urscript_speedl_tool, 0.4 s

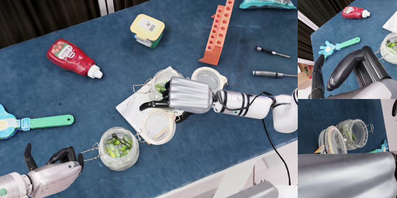R 26 894 380, -66 69 -32, -73 -68 4, 96, tips -18 73 138, -28 154 143, -26 81 86, -41 79 74, -58 83 60. L -212 841 267, -26 65 72, 91 41 -4, 103, tips 6 68 145, 15 157 148, 22 81 90, 34 79 73, 52 87 62. Camera 1030, 0 90 43, 100 0 0

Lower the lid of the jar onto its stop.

speedl(in_tool([-0.020, -0.059, 0.040, 0.01, -0.01, 0.00]), a=5) # right
rq_move(5) # right
set_thumb([0.000, 0.000, 0.000]) # right
set_index([0.000, 0.000, 0.000]) # right
set_middle([0.000, 0.000, 0.000]) # right
set_ring([0.000, 0.000, 0.000]) # right
set_little([0.000, 0.000, 0.000]) # right
speedl(in_tool([-0.001, -0.001, -0.003, -0.01, 0.00, 0.00]), a=5) # left
rq_move(0) # left
set_thumb([0.000, 0.000, 0.000]) # left
set_index([0.000, 0.000, 0.000]) # left
set_middle([0.000, 0.000, 0.000]) # left
set_ring([0.000, 0.000, 0.000]) # left
set_little([0.000, 0.000, 0.000]) # left
